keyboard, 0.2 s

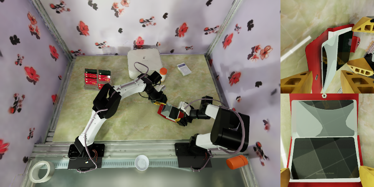R 247 828 328, -67 69 28, 38 -1 92, 84. L 144 795 388, 62 73 -28, 68 -68 -28, 33. Camera 851, 0 86 50, 100 0 0

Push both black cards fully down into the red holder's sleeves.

R> x7 L> s1
